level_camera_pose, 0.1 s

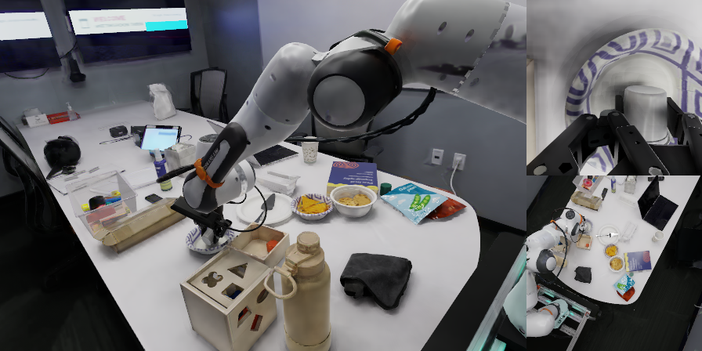R -218 558 765, -20 97 13, -85 -24 47, 43. Camera 592, -4 43 90, 100 9 0
R446639441480597513415476547043

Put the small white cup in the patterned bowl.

R445641442478597513415475547003
